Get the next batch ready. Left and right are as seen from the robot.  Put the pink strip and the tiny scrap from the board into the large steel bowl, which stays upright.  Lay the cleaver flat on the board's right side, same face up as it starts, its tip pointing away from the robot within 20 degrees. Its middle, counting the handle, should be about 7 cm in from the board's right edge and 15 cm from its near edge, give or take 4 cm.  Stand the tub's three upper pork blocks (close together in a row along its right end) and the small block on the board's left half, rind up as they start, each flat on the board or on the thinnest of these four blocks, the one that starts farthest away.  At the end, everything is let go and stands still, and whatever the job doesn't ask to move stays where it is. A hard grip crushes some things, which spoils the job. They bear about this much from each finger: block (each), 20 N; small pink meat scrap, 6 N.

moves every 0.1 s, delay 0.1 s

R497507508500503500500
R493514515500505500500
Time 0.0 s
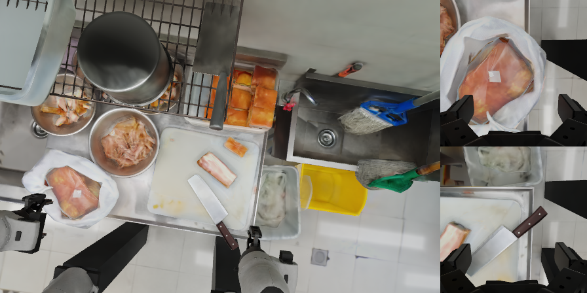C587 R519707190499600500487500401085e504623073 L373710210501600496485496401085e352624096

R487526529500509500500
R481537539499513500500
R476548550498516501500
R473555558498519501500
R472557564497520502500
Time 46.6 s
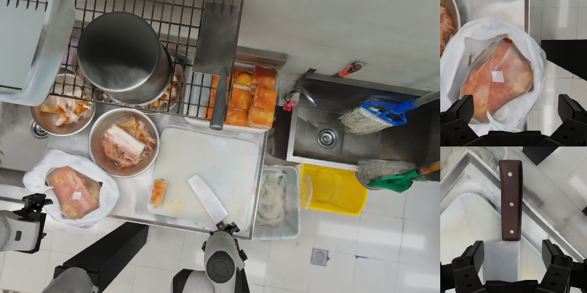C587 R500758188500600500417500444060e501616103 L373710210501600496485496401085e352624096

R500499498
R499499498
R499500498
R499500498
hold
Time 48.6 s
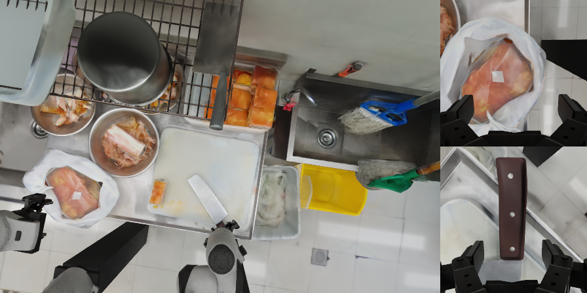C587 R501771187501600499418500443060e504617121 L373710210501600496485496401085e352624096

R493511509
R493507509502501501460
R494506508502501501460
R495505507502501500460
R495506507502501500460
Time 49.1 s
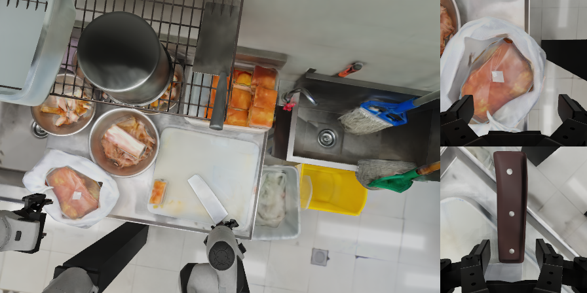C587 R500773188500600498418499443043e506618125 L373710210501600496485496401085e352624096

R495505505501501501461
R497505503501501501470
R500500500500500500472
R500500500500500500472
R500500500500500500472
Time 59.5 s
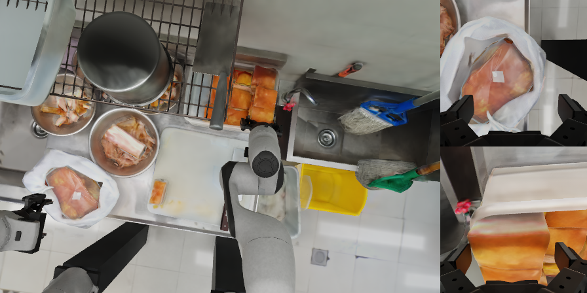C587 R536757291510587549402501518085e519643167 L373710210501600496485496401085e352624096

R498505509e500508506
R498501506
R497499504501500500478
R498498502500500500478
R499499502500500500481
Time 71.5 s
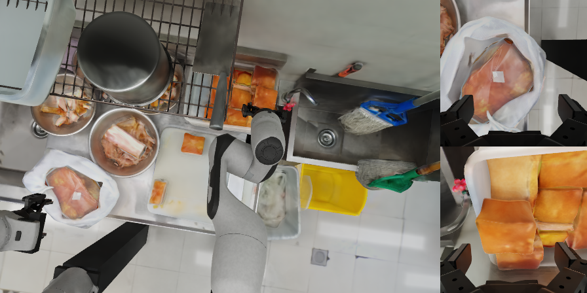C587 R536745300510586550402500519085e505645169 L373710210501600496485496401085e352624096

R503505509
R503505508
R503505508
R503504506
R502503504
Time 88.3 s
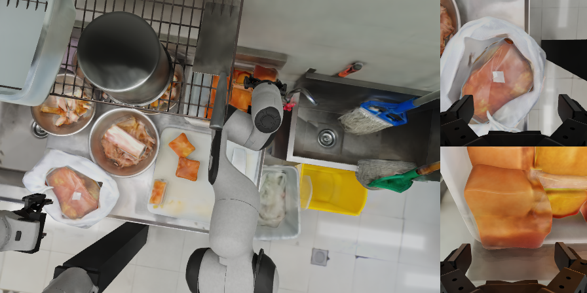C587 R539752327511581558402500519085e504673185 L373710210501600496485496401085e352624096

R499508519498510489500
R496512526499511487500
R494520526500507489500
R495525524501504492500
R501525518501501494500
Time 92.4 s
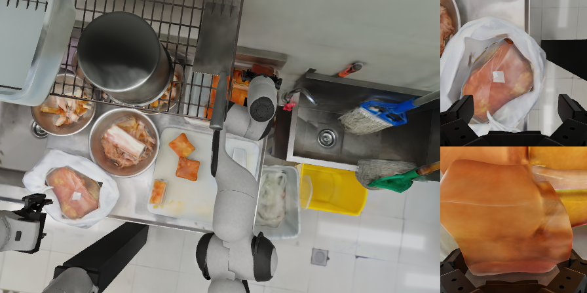C587 R538764336512581558402499521085e509693189 L373710210501600496485496401085e352624096

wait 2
R502499499
R502499499
R502498499
R502498499
R502498499
R502498499500500499495
R502498499500500499495
R502498499
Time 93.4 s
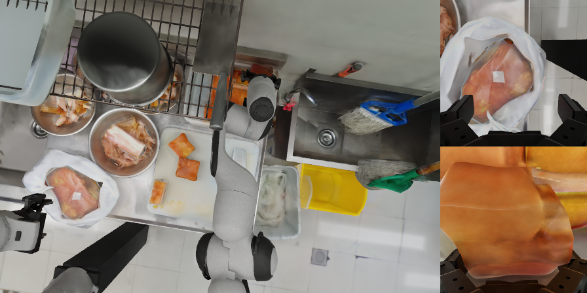C587 R537764336511581558402499521082e509693189 L373710210501600496485496401085e352624096

R502499499
R502499499
R502499499
R502499499
R502499499
R502499499
R502499499
R502488498
R502477497
R501466493
R499457489
R496458485
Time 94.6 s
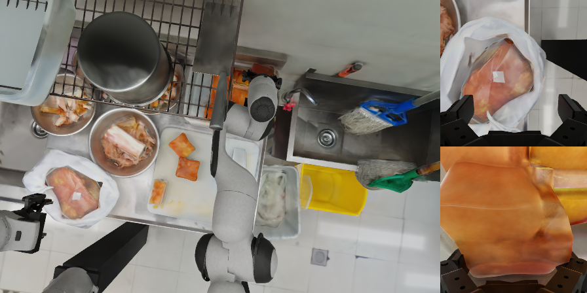C587 R538761335512581558402500520080e508690188 L373710210501600496485496401085e352624096

R494464480
R495476483
R496485486
R497491491
R498492495
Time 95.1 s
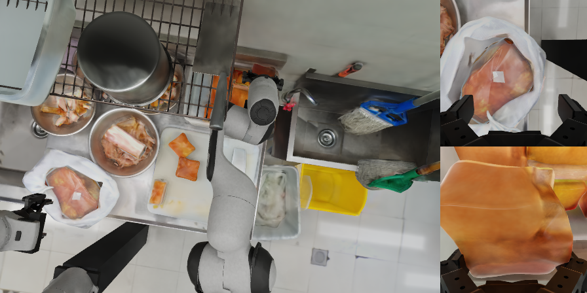C587 R537753331513581557402501520080e505678186 L373710210501600496485496401085e352624096

R498492498
R498490500
R498490501
R498492501
R499495501
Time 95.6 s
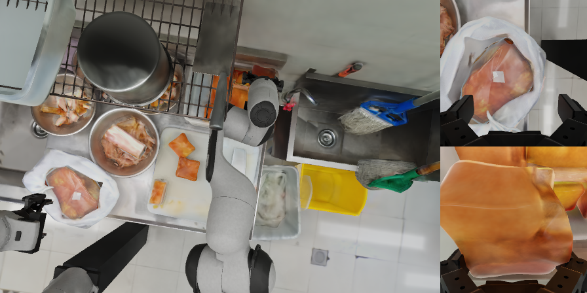C587 R537752330512581557402500521080e504676186 L373710210501600496485496401085e352624096

hold
R501502500
R501503500
R501502501
hold
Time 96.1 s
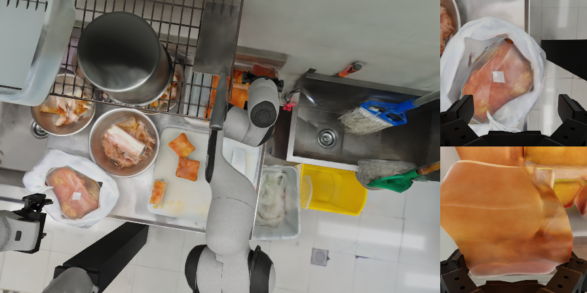C587 R537751330512581557402500521080e504674185 L373710210501600496485496401085e352624096

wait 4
R499501502
R498500490
R496499479500499500500
R493497458500498500500
R489494439499497501500
R484490418498496502500
R478488404498495502500
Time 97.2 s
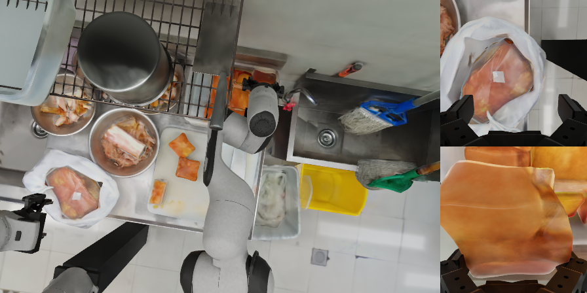C587 R537751321513580559402501520080e502664181 L373710210501600496485496401085e352624096

R473486394497493502500
R469486388497492502500
R464486388497488502500
R461485389498484502500
R462485402499481501500
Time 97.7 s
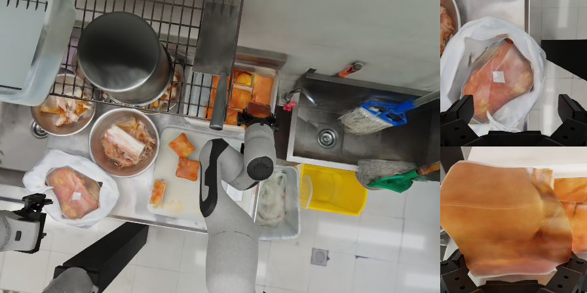C587 R531750293508581559401500514080e505643168 L373710210501600496485496401085e352624096

R470483424500482500500
R474484436500482499500
R479485451501484498500
R474489455501482498500
R475490463501483497500
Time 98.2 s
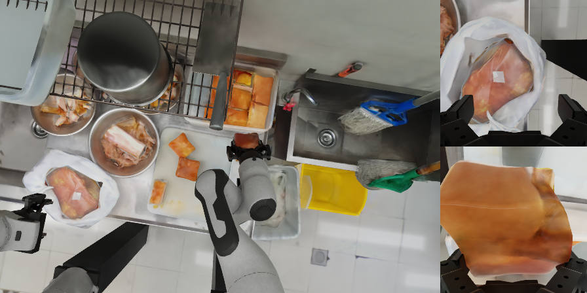C587 R521748269494581558400497494080e520630152 L373710210501600496485496401085e352624096

R469492459501479498500
R474491467502483497500
R466492462502477498500
R459493459502472498500
R451495455502466499500
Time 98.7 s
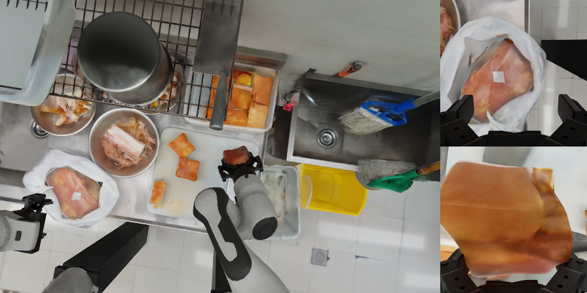C587 R511747255482581555404498471080e530627143 L373710210501600496485496401085e352624096

R447497453502463499500
R446498453502462500500
R445497453502462500500
R445496453502461501500
R445496453502461501500
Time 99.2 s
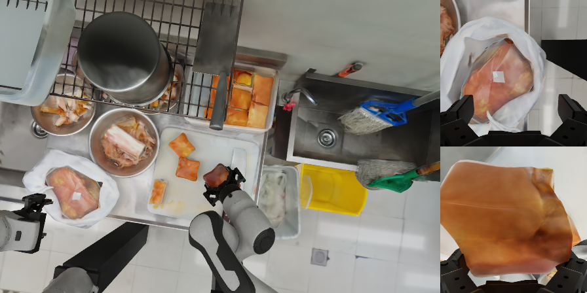C587 R493748238461582543425499434080e537625133 L373710210501600496485496401085e352624096

R446496452502461501500
R446495452502461501500
R446499454502463501500
R447503457503465501500
R452513469502473502500
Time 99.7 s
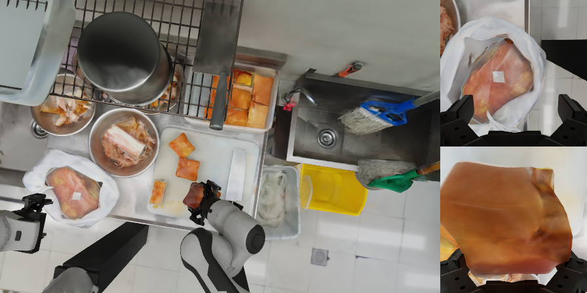C587 R475750221446582521461498408080e540625130 L373710210501600496485496401085e352624096

R456522479502479502500
R462530491502486502500
R467534501502492502500
R473528507503495502500
R476522510503497503500
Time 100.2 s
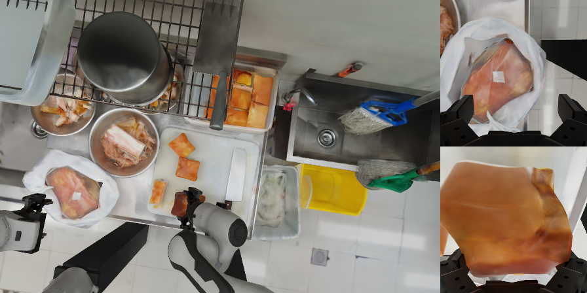C587 R462762213444582510480498402080e540630142 L373710210501600496485496401085e352624096

R482510510503497503500
R487502510503498503500
R491496509503498502500
R493494509503498502500
R493494508503498501500
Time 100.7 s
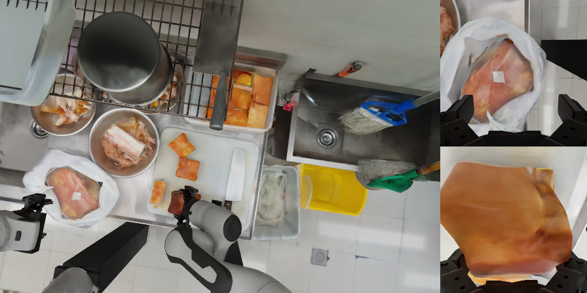C587 R459766213443582509480497402080e541635149 L373710210501600496485496401085e352624096

R493494506503497501500
R494495505502498501500
R495497503
R496498501
R497498500
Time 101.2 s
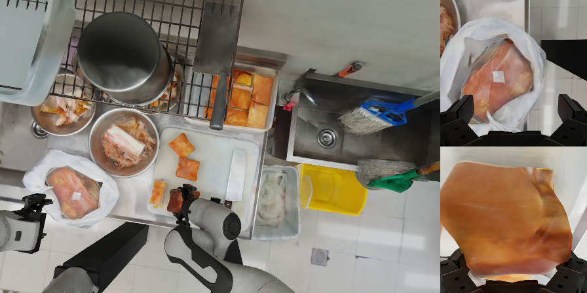C587 R458765215442581510483500401080e541635149 L373710210501600496485496401085e352624096

hold
hold
hold
hold
hold
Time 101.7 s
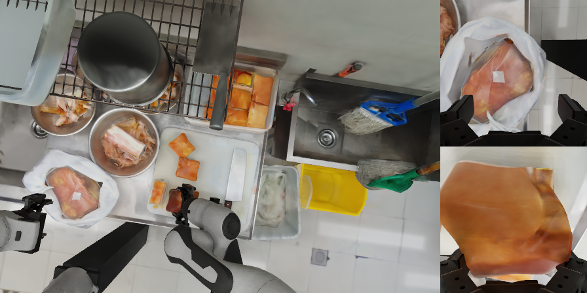C587 R457765215442581510483500401080e542636150 L373710210501600496485496401085e352624096

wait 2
R502501500
R499508500
R496515501
R494520501
R492522501
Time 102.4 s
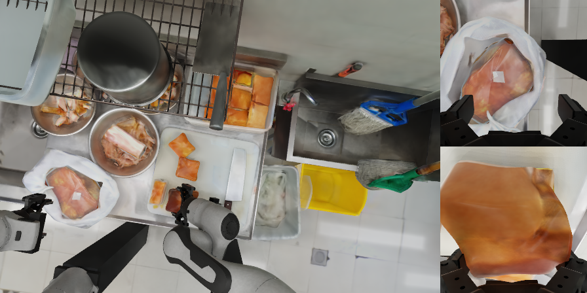C587 R457766215442581510483500402080e541636151 L373710210501600496485496401085e352624096

R493520502
R496517502
R499513503
R500509503
R501506503500500501505
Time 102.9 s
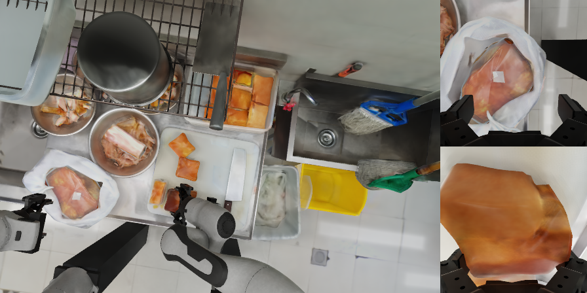C587 R455771215442581510482499402080e541640156 L373710210501600496485496401085e352624096

R500505502501500501505
R500505502
R500505501
R500505500
R501505500
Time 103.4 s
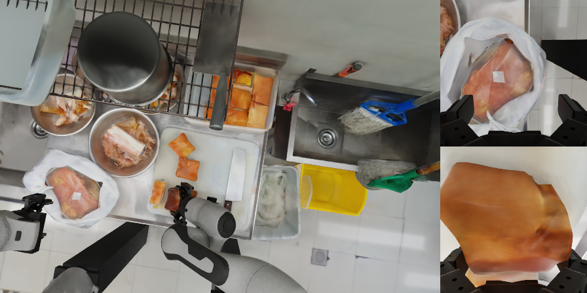C587 R455771216442581511481500402085e542641156 L373710210501600496485496401085e352624096

R501504500
R501504500
R501503500
R502502500
R501497500
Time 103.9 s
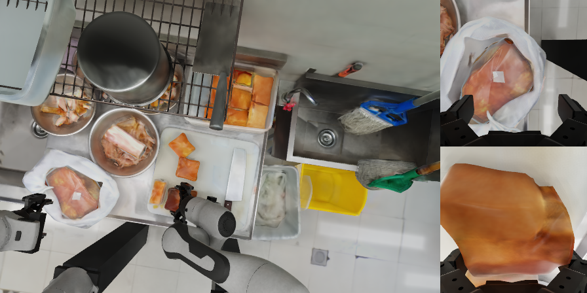C587 R454772216442580511482500402085e542642157 L373710210501600496485496401085e352624096

R500492500
R499488500
R499484500
R498480500
R498477500
R499480499
R500483497
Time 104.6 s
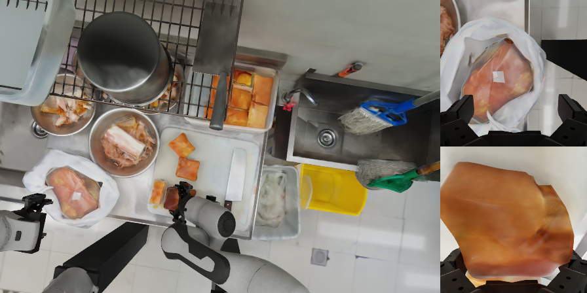C587 R454770217441580512483502402085e542642157 L373710210501600496485496401085e352624096

R501487494497500499500
R501489493497500499500
R501489493497500499500
R501489493497500499500
R501491494497501499500
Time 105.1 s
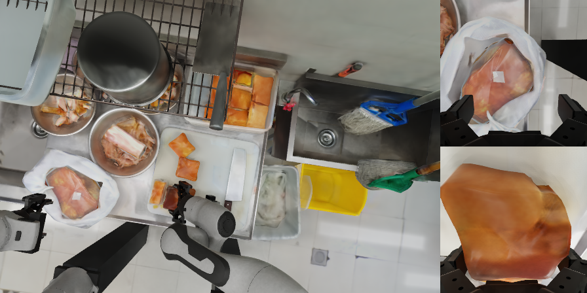C587 R453768217441580511483502401085e542640155 L373710210501600496485496401085e352624096

R502494495498501498500
R502498496
R501500497
hold
hold
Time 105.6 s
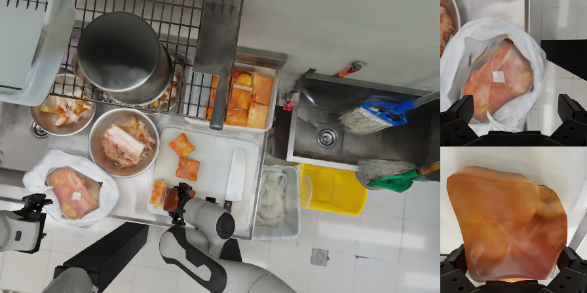C587 R454766216442581510483500401085e540637152 L373710210501600496485496401085e352624096

R499501501
R499501502
R499501502
R499501502
R499501502
R499501502
R499501502
R501490501
R502479501
R508464499
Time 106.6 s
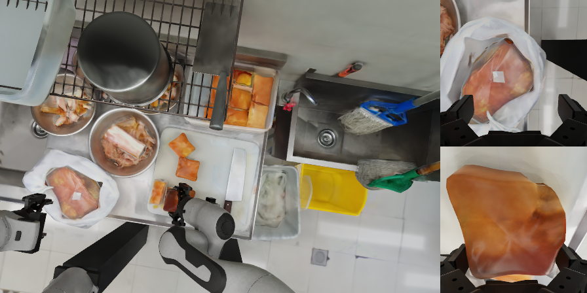C587 R454766216442581510482500402085e540636150 L373710210501600496485496401085e352624096

R514453496499500498500
R531451486499500492500
R545457476498500486500
R562468463496500479500
R574477454494500474500e475469402
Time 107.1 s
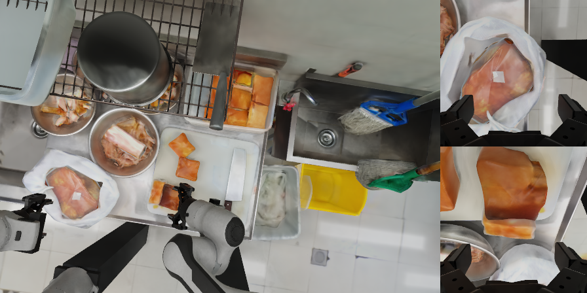C587 R458746216440579512482501402085e541627132 L373710210501600496485496401085e352624096

R584480449493500471500e487482399
R591476447493501470500e498494394
R594470447494502471500e505505392
R594464448495502472500e510514392
R583463453497503476500e513520402
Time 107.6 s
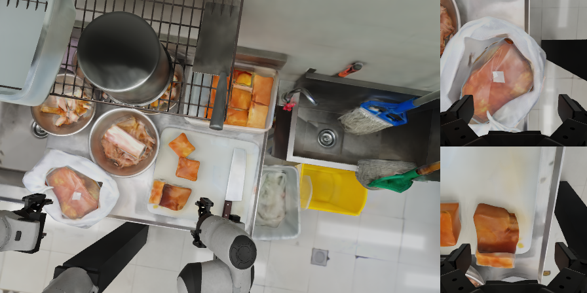C587 R485736202467594503484498401085e537622102 L373710210501600496485496401085e352624096

R567467459499503481500
R544478468500502487500
R528488475500501490500
R515497483500500492500
R508503488499500494500e506507489
